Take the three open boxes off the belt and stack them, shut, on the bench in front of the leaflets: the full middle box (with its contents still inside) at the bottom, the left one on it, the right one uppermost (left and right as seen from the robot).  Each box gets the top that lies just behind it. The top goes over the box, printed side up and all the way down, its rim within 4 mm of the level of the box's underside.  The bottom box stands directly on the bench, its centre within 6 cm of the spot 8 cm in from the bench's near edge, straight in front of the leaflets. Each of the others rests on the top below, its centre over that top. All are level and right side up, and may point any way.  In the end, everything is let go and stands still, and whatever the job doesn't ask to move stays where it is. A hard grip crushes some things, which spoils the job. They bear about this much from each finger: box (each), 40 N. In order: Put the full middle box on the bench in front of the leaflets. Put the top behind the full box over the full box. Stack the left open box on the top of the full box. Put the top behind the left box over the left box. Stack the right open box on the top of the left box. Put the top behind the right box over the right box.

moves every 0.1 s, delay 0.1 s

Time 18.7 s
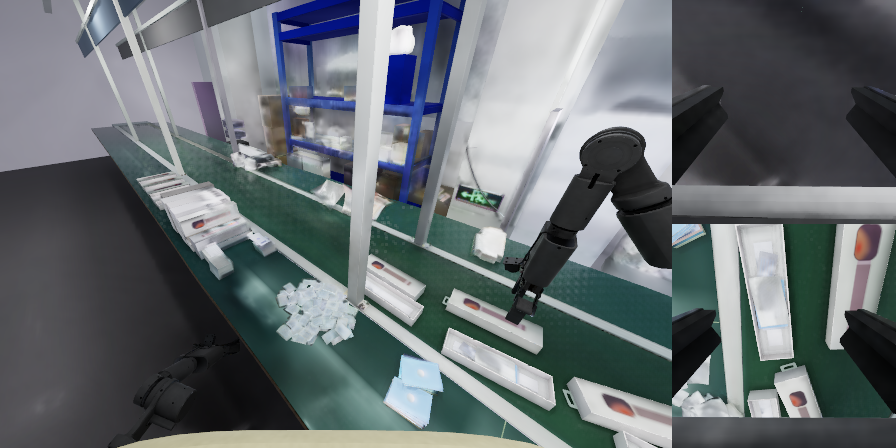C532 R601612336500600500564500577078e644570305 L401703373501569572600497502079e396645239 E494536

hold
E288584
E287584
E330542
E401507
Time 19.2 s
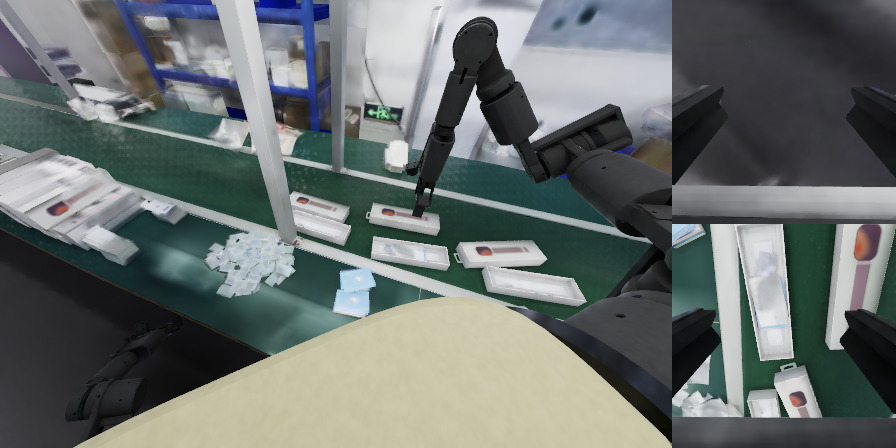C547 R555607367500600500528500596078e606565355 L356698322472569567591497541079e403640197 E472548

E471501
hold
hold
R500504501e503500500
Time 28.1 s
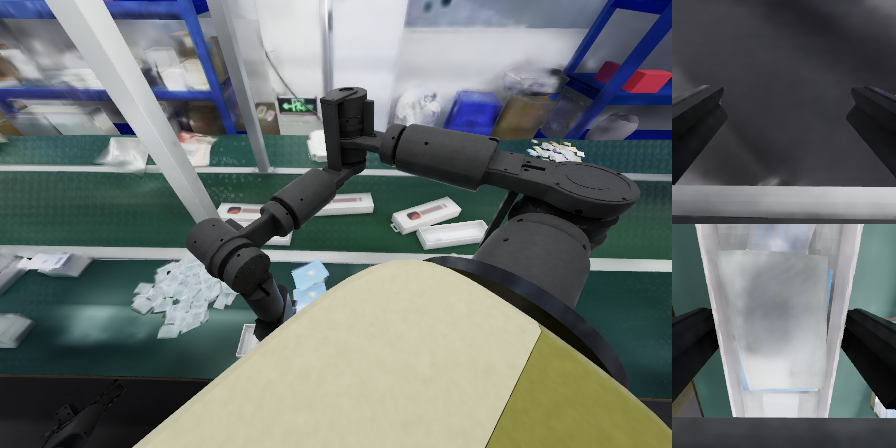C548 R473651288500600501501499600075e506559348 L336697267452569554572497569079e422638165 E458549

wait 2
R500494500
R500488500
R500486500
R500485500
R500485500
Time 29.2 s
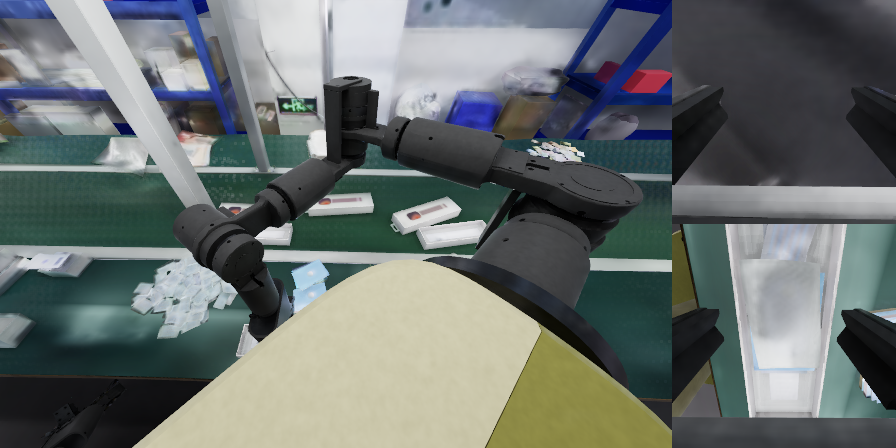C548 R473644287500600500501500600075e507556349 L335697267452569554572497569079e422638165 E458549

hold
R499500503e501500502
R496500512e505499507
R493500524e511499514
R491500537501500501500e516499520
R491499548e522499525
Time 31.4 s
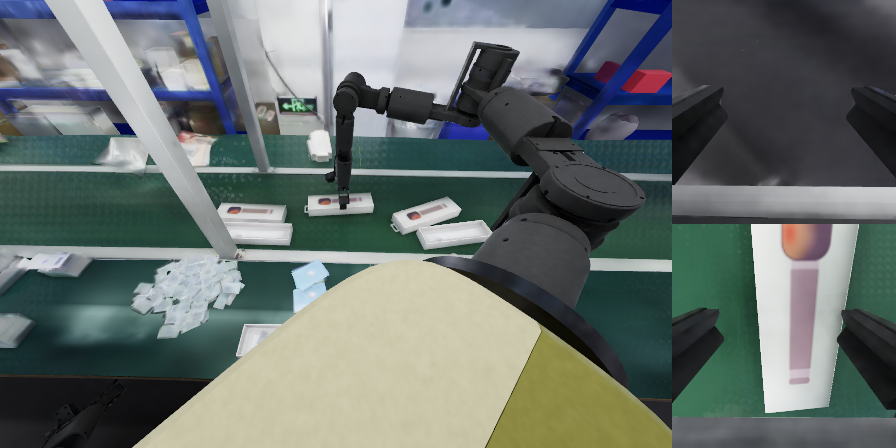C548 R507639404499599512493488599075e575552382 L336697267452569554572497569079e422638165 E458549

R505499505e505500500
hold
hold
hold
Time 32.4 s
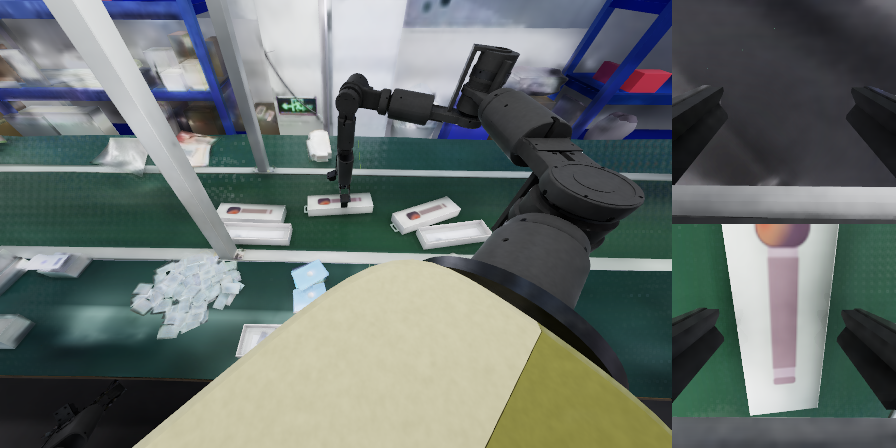C548 R505641406499599513493487599075e575553382 L335697267452569554572497569079e422638165 E458549

R494507501
R498507501
R499509501
R500506503
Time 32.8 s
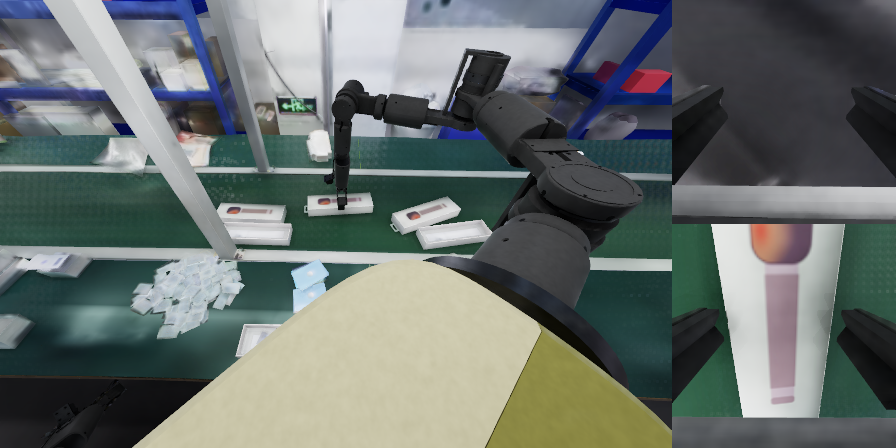C548 R503645407499599514493486599075e573555382 L335697267452569554572497569079e422638165 E458549

R500502505
R499501504498500500500
R499502503
R500503502497500500500
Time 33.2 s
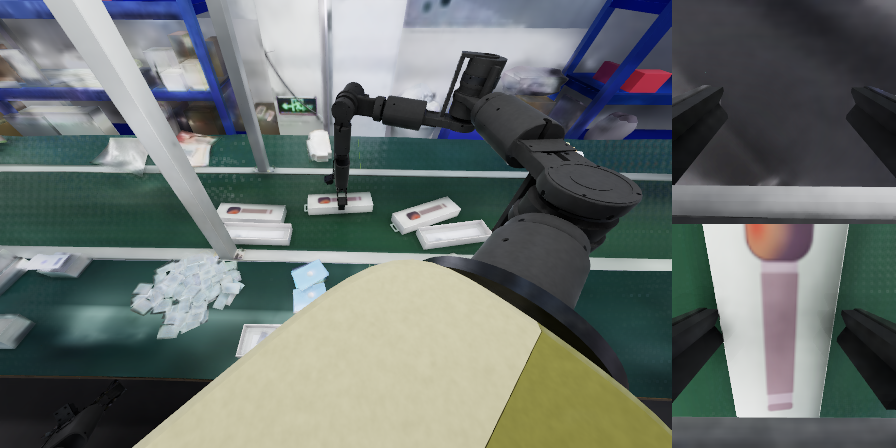C548 R504646409499599512493488599075e572556382 L335697267452569554572497569079e422638165 E458549

R500504501496500499500
R500506500495501499500
R499508499494500500500
R500508499494500500500
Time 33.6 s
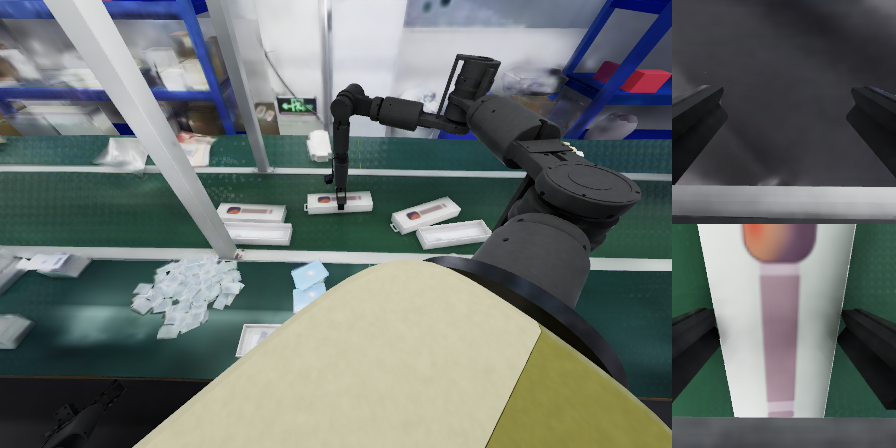C548 R503648410500600505492495600075e569557382 L335697267452569554572497569079e422638165 E458549

R500507498495500500500
R500504498497500500495
R500501499499500500495
R500500500500500500495
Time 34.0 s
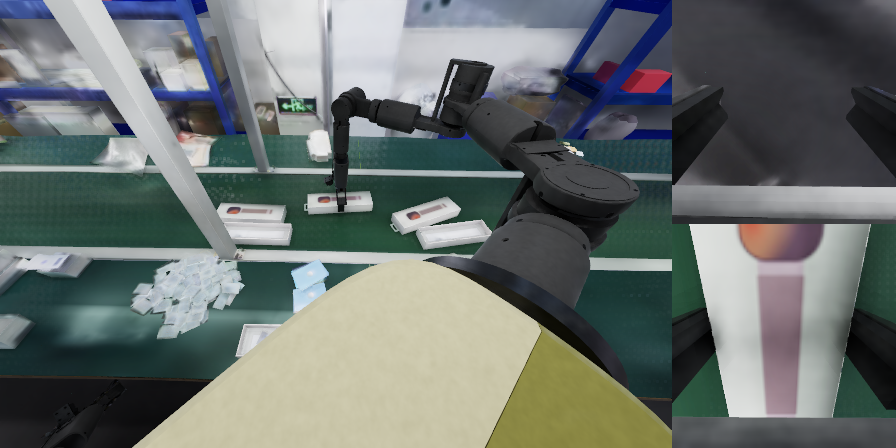C548 R503650409500600501492499600074e568559382 L335697267452569554572497569079e422638165 E458549

R500500500500500500492
R500500500500500500495
R500500500500500500495
R500494500500500499506
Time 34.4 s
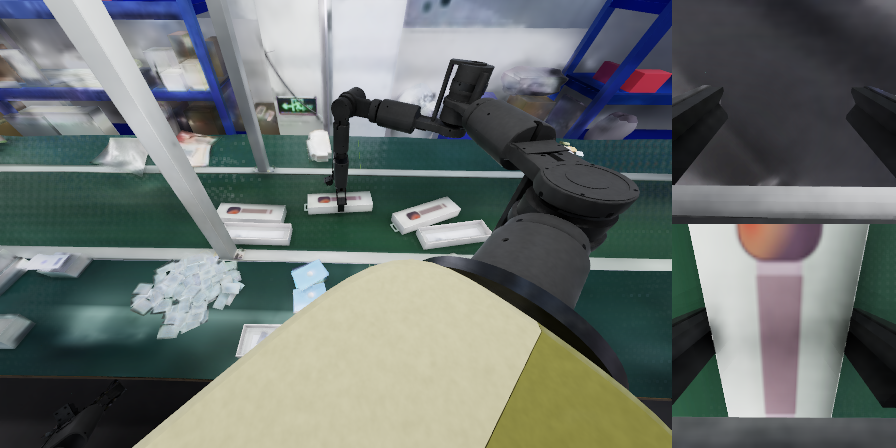C548 R503650409500600501492499600074e568558382 L335697267452569554572497569079e422638165 E458549

R500488500
R500486499
R500485500
R500485500
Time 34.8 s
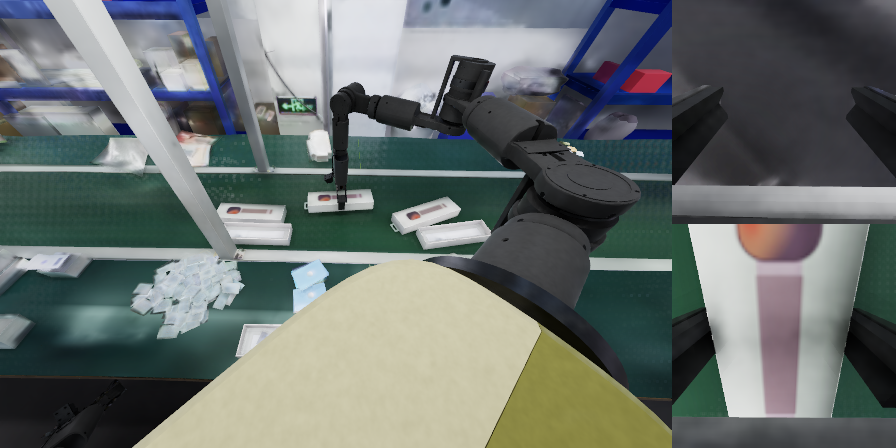C548 R504646409501600500492500600074e567557382 L335697267452569554572497569079e422638165 E458549

R500485500
R499491500
R499497500
R500500500
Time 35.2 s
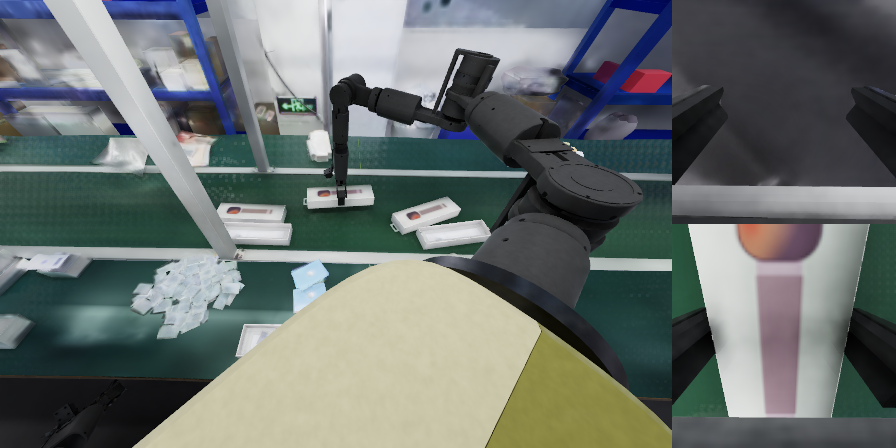C548 R504642409501600500492500600074e567555382 L335697267452569554572497569079e422638165 E458549

hold
R496499497e500500500
R485498489500500502500e494499500
R471497477499500503500e487497499
R459495464498500503500e478496498
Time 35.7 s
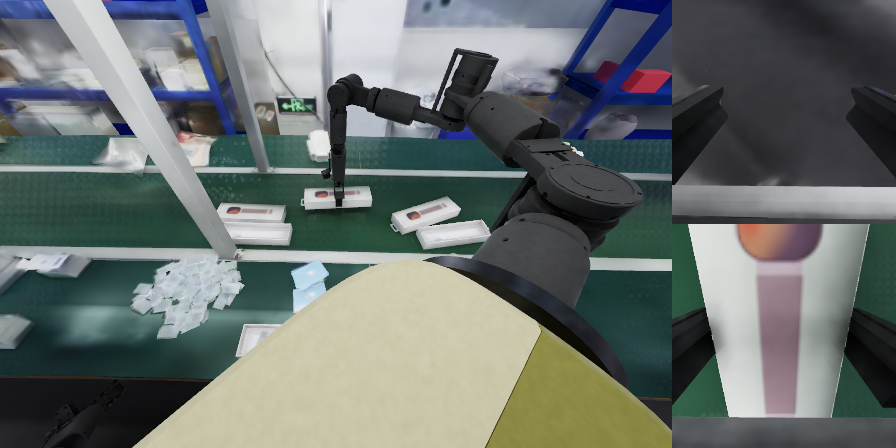C548 R498641404499600499494501600074e564554382 L335697267452569554572497569079e422638165 E458549

R450493451498500504500e472495496
R446492438497499504500e468494494
R447491427496499504500e463492491
R451491417495499503500e461491489
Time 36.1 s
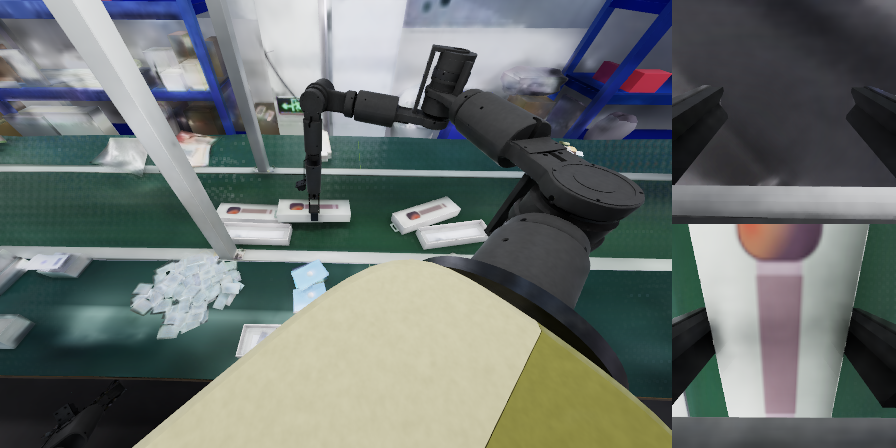C548 R476638379493600495495505600074e551552379 L335697267451569554572497569079e422638165 E458549

R459492410494499501500e459490485
R468492405494499500500e458489482
R480493404494500498500e460489480
R491495406495500496500e462489478
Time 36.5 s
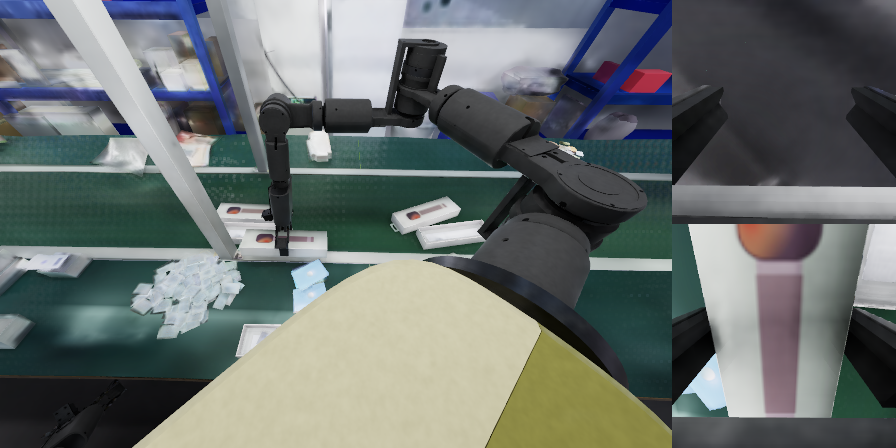C548 R462635340493599486496514599074e535548372 L335697267452569554572497569079e422638165 E458549

R501497411496500495500e464489477
R510499419496500495500e469489477
R516500430497500495500e474490478
R519501442498500494500e477492479
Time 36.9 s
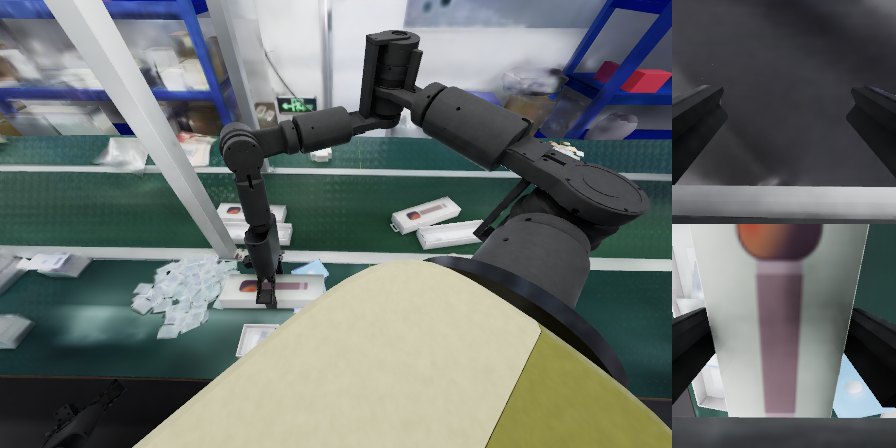C548 R465634306500598481499519598074e522544363 L335697267451569554572497569079e422638165 E458549

R518502454499500495500e481494482
R515502468500500496500e487496486
R510500482e492497492
R503500493e498499497
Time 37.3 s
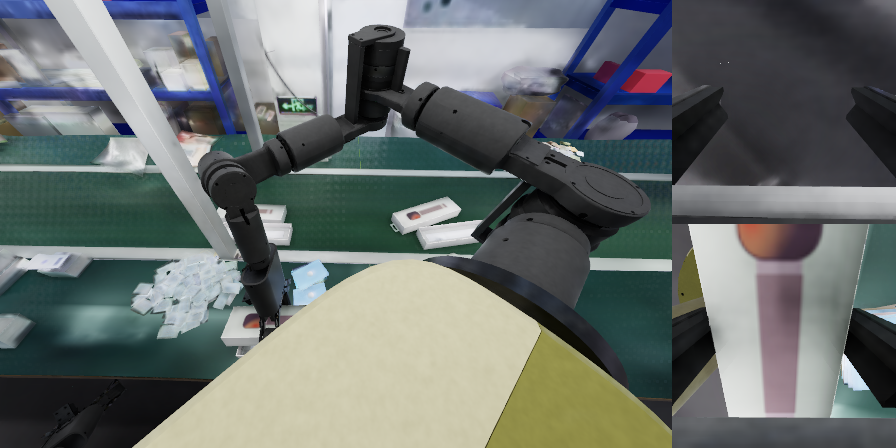C548 R471635291506598480500520598074e516542357 L335697267451569554572497569079e422638165 E458549

hold
hold
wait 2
R500506500
R500512500
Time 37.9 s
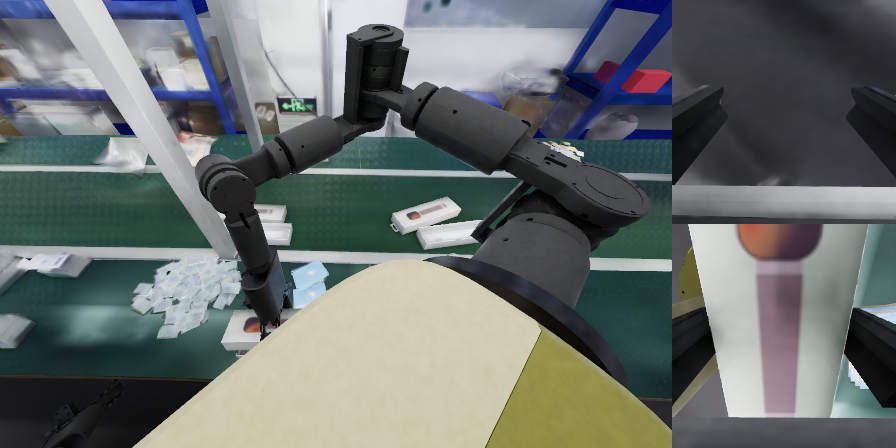C548 R471635291506598480500520598074e515542357 L335697267452569554572497569079e422638165 E458549

R500508500
R501507500
R501509500
R504506499
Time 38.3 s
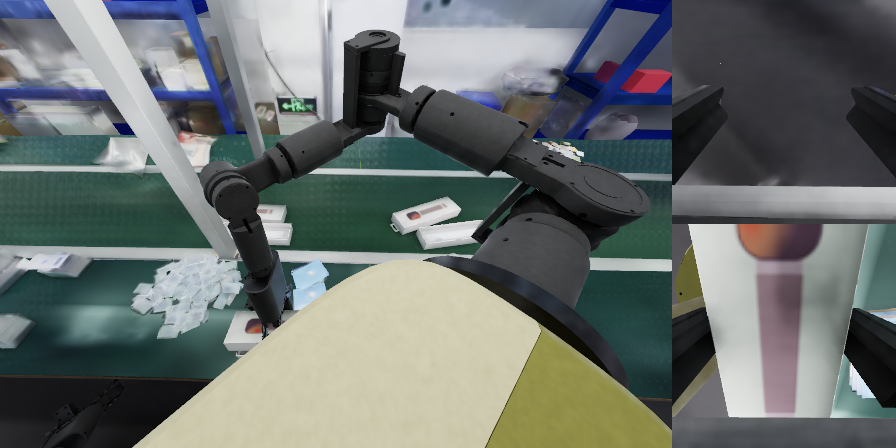C548 R471639291506598480500520598074e515543357 L335697267451569554572497569079e422638165 E458549

R506502499
R506501499
R504502500500501501500
R503503499500501502500
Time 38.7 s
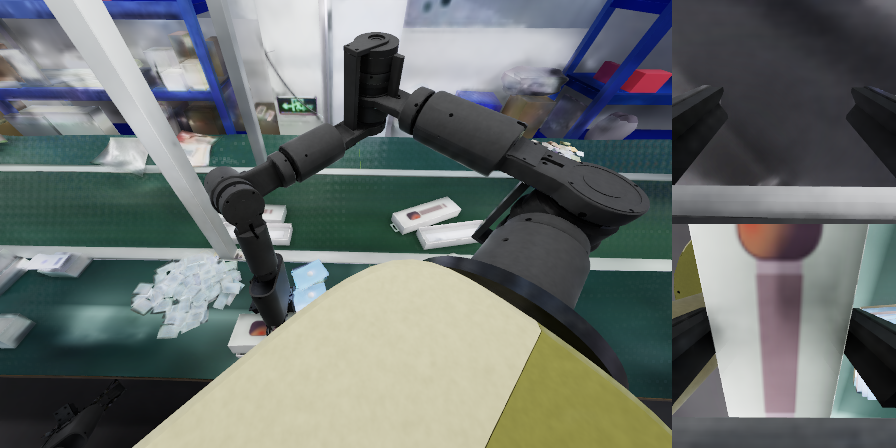C548 R474640290505598480501520598074e516544358 L335697267451569554572497569079e422638165 E458549

R502503499500501503500
R501503498500500504500
R500504497500500504500
R499503495
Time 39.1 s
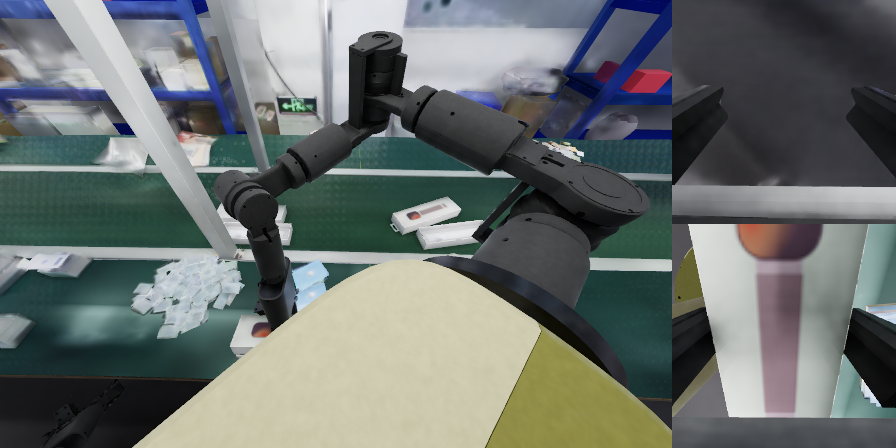C548 R474642289500598480500520598074e517544359 L335697267451569554572497569079e422638165 E458549

R500501494501500500500
R500502495504500500500
R500503496506500500500
R500505498507500500500
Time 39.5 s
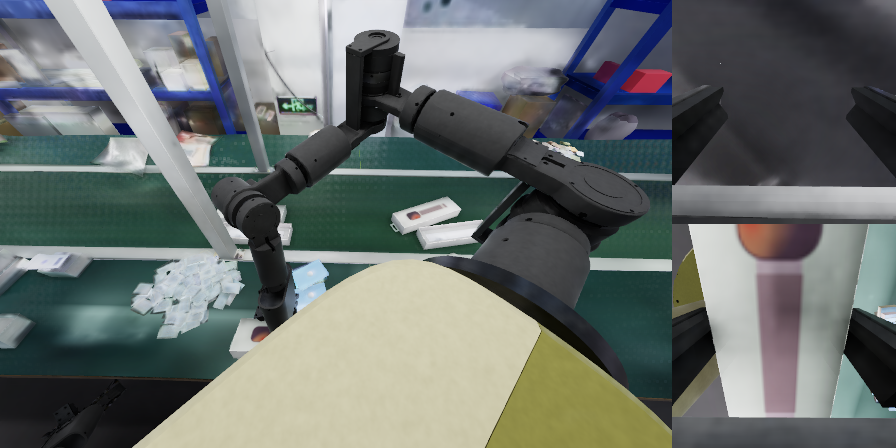C548 R474643287499599484501516599074e514542356 L335697267451569554572497569079e422638165 E458549

R500507498508500500500
R500509499509499500500
R500509500509499500500
R500509500508499500500e487506483
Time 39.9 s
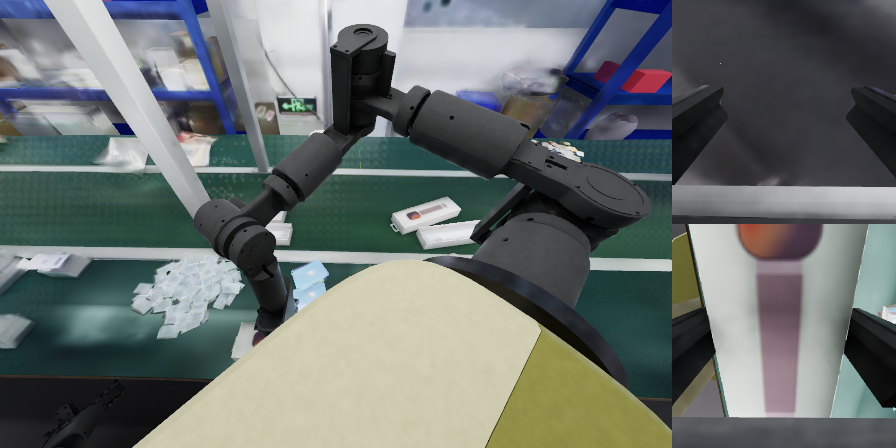C548 R474646286500600496501504600074e508541349 L335697267451569554572497569079e422638165 E458549

R500505500504499500500e493510493
R501505499
R500506500
R500504500
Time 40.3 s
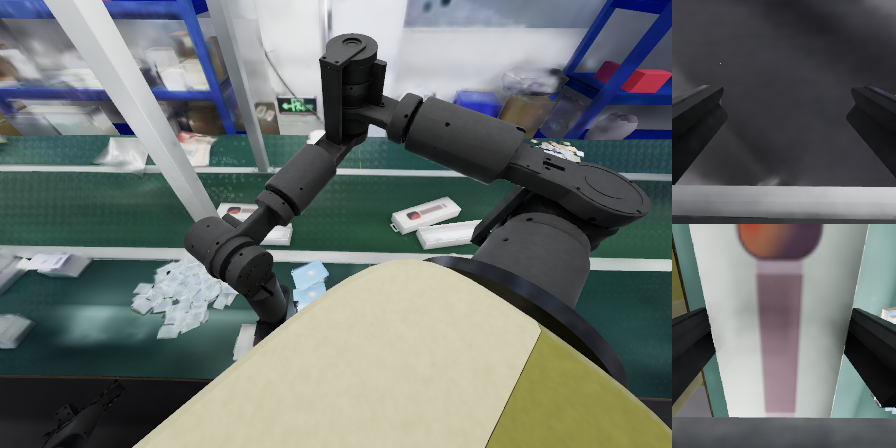C548 R474649287500600501500499600074e506542346 L335697267451569554572497569079e422638165 E458549

R500501500500500500514
Re500505501
Re500506501
hold
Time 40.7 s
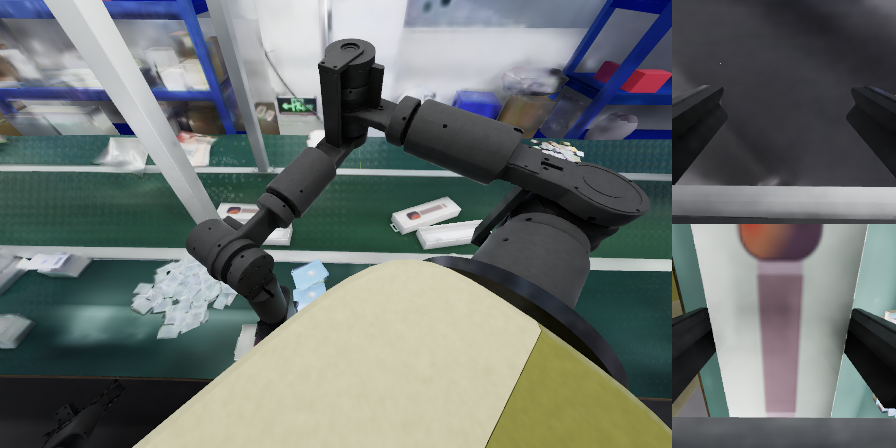C548 R474649287499600501500499600075e506544346 L335697267451569554572497569079e422638165 E458549

hold
R500494500
R500488500
R500486500
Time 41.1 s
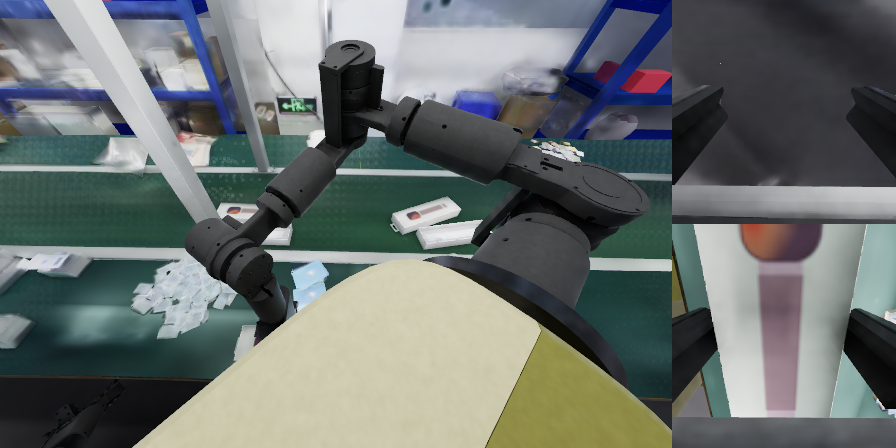C548 R474647287499600500500500600075e506543346 L335697267451569554572497569079e422638165 E458549

R500485501
R500489500
R499495500e500505502
R500499501e500508502
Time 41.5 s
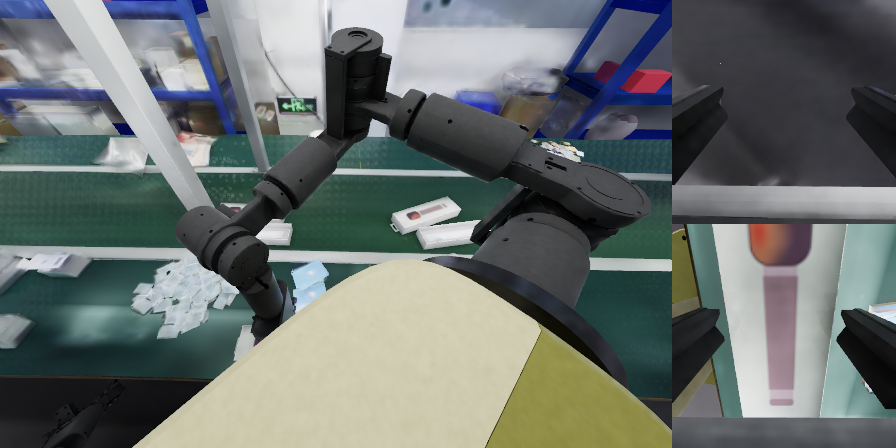C548 R474642287499600501500499600075e506541346 L335697267451569554572497569079e422638165 E458549

hold
hold
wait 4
R497499501e500501500
R490498505499501500500e502501503
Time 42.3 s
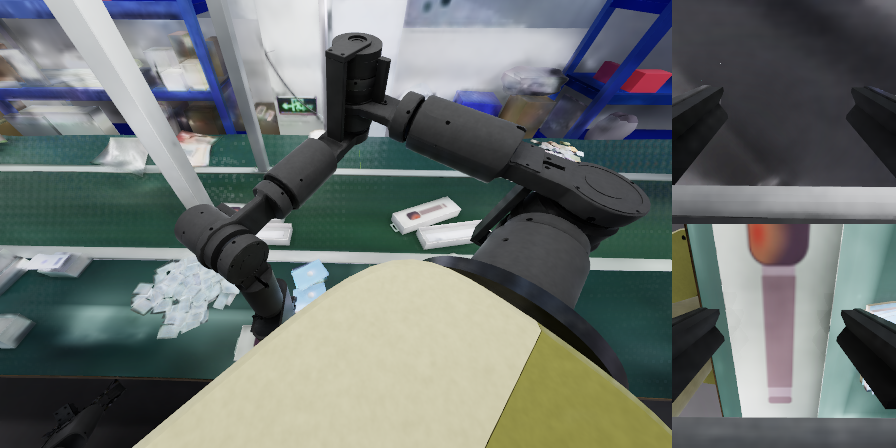C548 R474643287499600501500499600075e507542347 L335697267451569554572497569079e422638165 E458549

R481496511497501501500e505502508
R472494518496501503500e509502512
R466493526496501504500e511503515
R462491535496501504500e512504516
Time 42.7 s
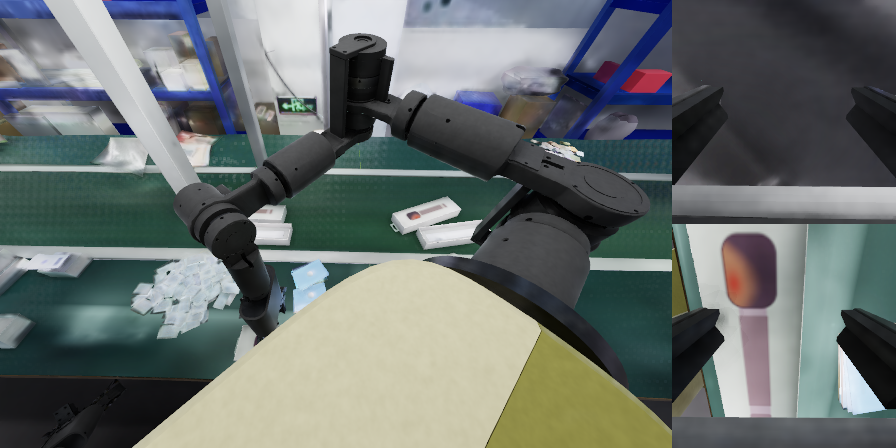C548 R463640295496600497500503600075e510543351 L335697267451569554572497569079e422638165 E458549

R459490544496502505500e515504518
R460490552496502506500e517504519
R463490560497502506500e518505519
R467490567497503506500e519505519
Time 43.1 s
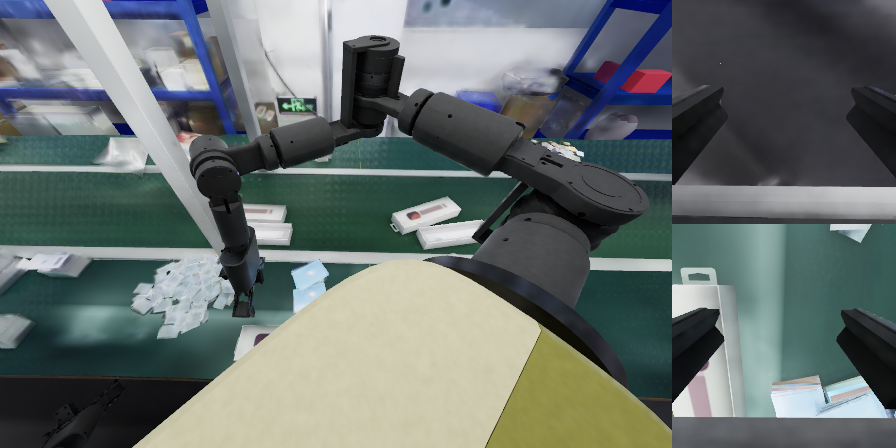C548 R446636316488599491500509600075e517545359 L335697267451569554572497569079e422638165 E458549

R473491571498503507500e520505519
R481493573499503507500e521505518
R488494572500502506500e519504515
R494495569500503505500e517504513
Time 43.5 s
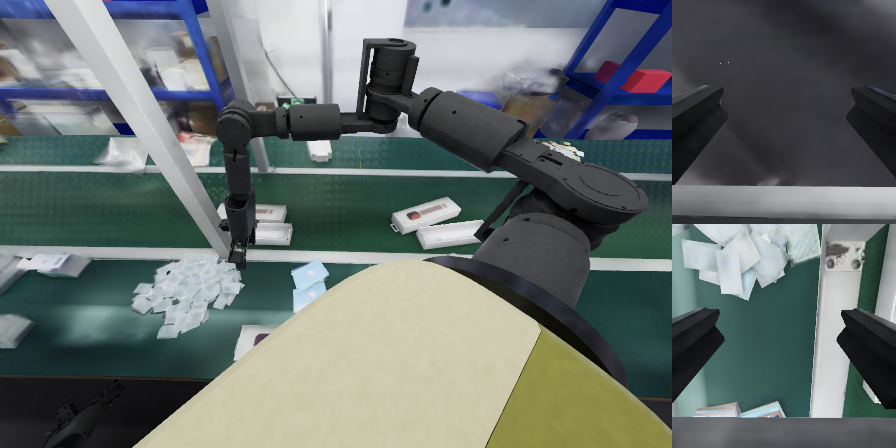C548 R437633346478597490501510599075e524547366 L335697267451569554572497569079e422638165 E458549

R498496561500503504500e515504511
R501497550501502504500e513503509
R503498537501502503500e510502507
R503499522e506501504
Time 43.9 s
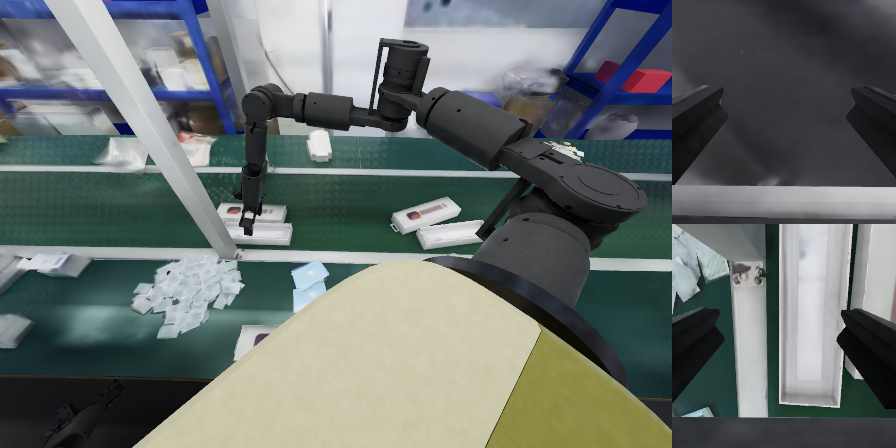C548 R437631368473596492503510599075e530548370 L335697267451569554572497569079e422638165 E458549

R501500508e501500501
hold
hold
hold
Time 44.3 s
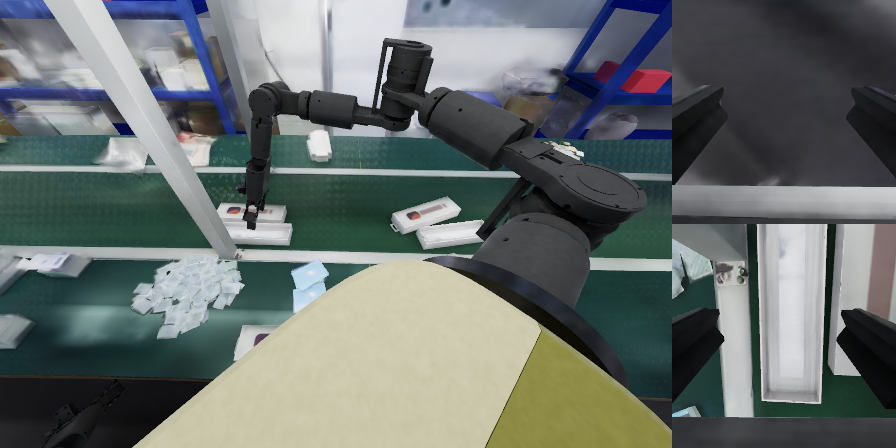C548 R437631370472596492504510599075e530549370 L335697267451569554572497569079e422638165 E458549

hold
R497505499
R495511499
R494513499
R494513499
R495509499
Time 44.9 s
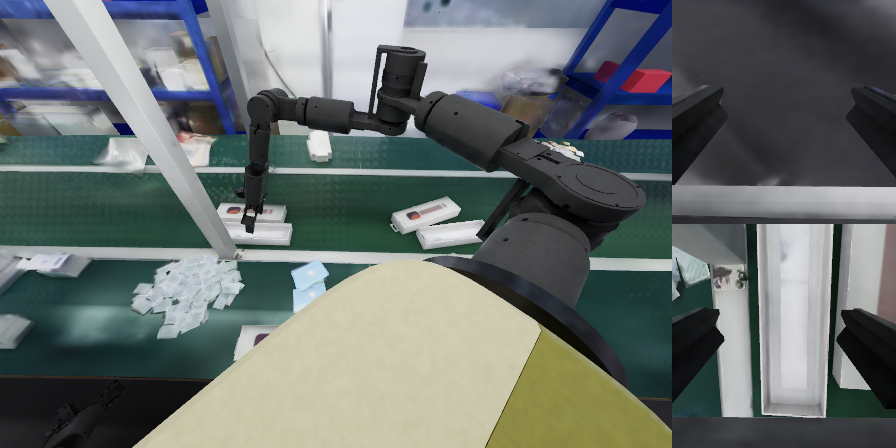C548 R435636369472596491504510599075e528551369 L335697267451569554572497569079e422638165 E458549

R495510499
R494512499
R494513498
R494512498
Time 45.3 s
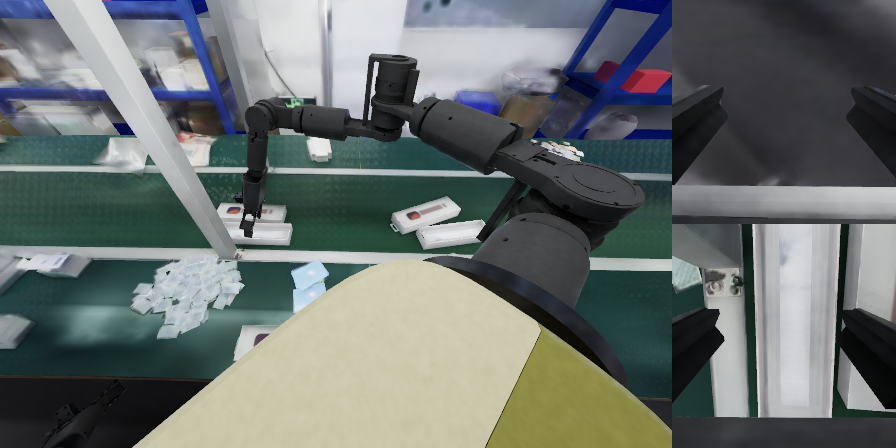C548 R433640369472596491504510599075e526554368 L335697267451569554572497569079e422638165 E458549

R495509499
R498508500
R500509500
R500505501
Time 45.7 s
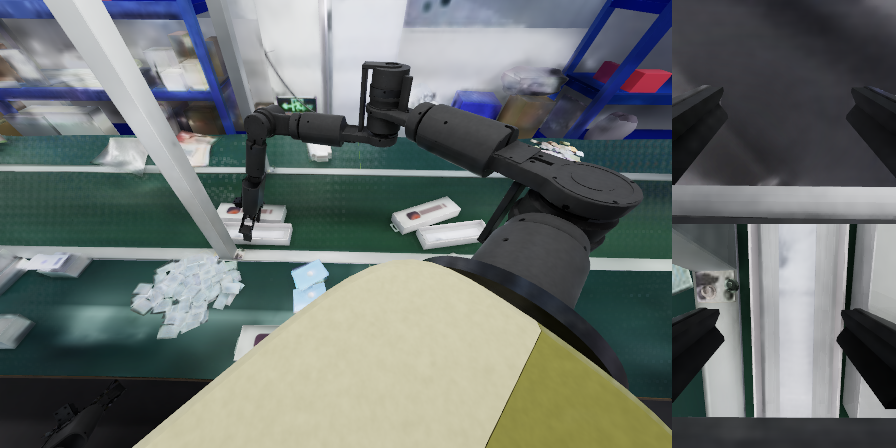C548 R431644369472596491504510599075e524556367 L335697267451569554572497569079e422638165 E458549

R500501502
R500501505
R500502507501499500500
R500505504503500500500
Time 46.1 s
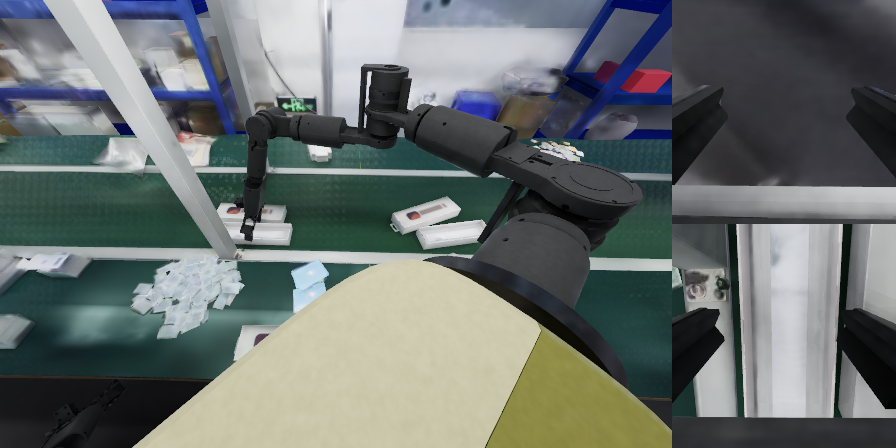C548 R431645371472596492503510599075e524556367 L335697267451569554572497569079e422638165 E458549

R500508501504500500500
R500511500505499500500
R500513500506500500500
R501512500506500500500
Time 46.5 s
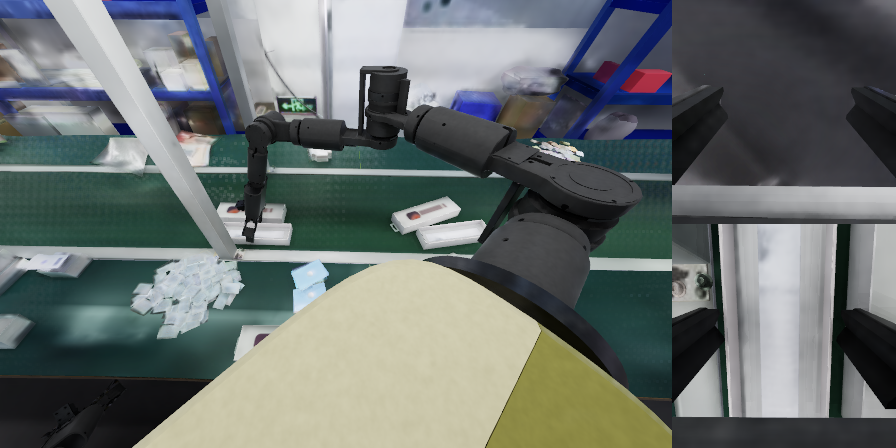C548 R431649372472596499504502600075e525557367 L335697267451569554572497569079e422638165 E458549

R501506500503500500495
R500502500500500500495
R500500500500500500495
R500500500500500500492
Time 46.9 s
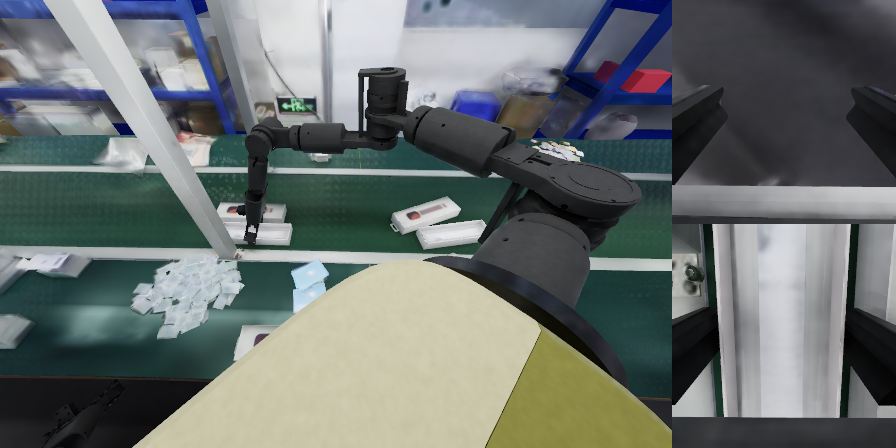C548 R432651371472596501503500600070e525557367 L335697267451569554572497569079e422638165 E458549

R500500500500500500492
R500500500500500500492
R500500500500500500492
R500500500500500500495
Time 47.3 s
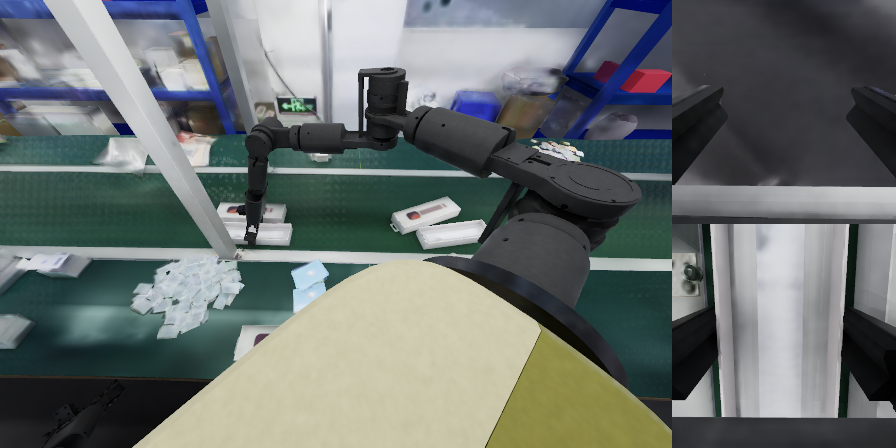C548 R432651371472596501503500600067e525557367 L335697267451569554572497569079e422638165 E458549

R500499500500500500495
R500494500500500500506
R500488500
R500486500
